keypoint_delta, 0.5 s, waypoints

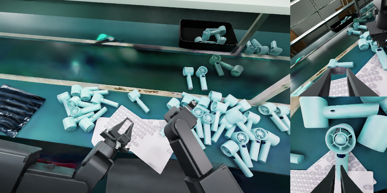R 130 576 201, -2 96 27, 70 21 -68, 9. L -62 466 156, 49 19 85, 72 46 -52, 27. Base. Camera 657, 0 87 50, 100 0 0

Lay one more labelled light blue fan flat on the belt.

R481504504495506511566501440 L500500500497498502503502498 B500500500
